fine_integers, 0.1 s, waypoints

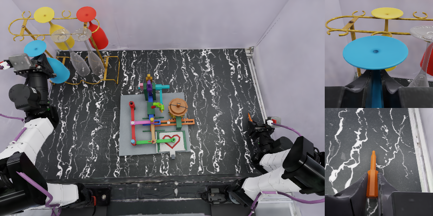R 311 -457 32, 97 0 -25, 1 -100 2, 15. L 497 424 308, 95 15 26, 16 -99 0, 10. Camera 73 -3 839, 37 -2 -93, -2 -100 1
31117,-45691,3233,24734,344,19173,1479,49715,42435,30764,-18364,-1431,-23849,1038

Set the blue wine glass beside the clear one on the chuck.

30602,-44608,5029,25199,2029,17982,0,46509,41894,31736,-18248,-1294,-24012,0
